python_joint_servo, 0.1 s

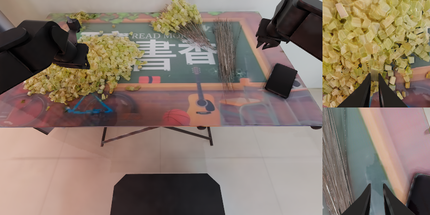R joints -63 40 65 -69 -70 -48 68, 705 -366 72, 32 -14 -94, -39 -92 0, 19. L joints 54 -52 -64 101 69 36 -69, 600 292 77, 36 -5 -93, -13 -99 1, 12. Torso joints 120. Base. Camera 220 25 441, 50 0 -87, -1 -100 -1
right.servo_j([-1.107, 0.692, 1.142, -1.204, -1.224, -0.840, 1.183])
right.gripper.move(0.019)
left.servo_j([0.942, -0.910, -1.109, 1.755, 1.199, 0.626, -1.206])
left.gripper.move(0.012)
torso.move(0.120)
base.move(0.000, 0.000, 0.000)

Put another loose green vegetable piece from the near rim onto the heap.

right.gripper.move(0.020)
left.servo_j([0.997, -0.867, -1.109, 1.632, 1.211, 0.503, -1.211])
left.gripper.move(0.000)
